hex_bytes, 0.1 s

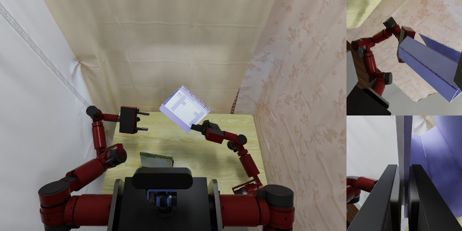R 93 888 500, -95 -27 15, -4 59 81, 4. L -167 957 572, 99 6 -10, 11 -67 73, 77. Camera 1229, -1 84 54, 100 1 0

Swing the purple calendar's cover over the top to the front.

7937E28448487278AEFFF800800800800800800002
